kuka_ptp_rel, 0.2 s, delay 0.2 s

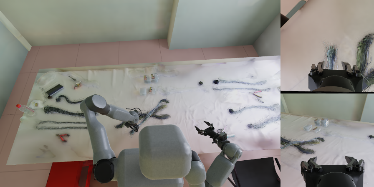R joints 84 -75 -87 116 5 -28 -79, 300 -442 216, 76 33 -56, 39 -92 -1, 89. L joints 138 75 -63 -106 45 -30 26, 342 101 60, -4 5 -100, 70 71 0, 59. Camera -29 26 1393, 48 -1 -88, -6 -100 -2

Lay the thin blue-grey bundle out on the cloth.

L: PTP_REL {A1 0.29, A2 0.67, A3 -0.15, A4 0.58, A5 0.46, A6 -0.96, A7 -0.33}
L: GRIP(57.4)
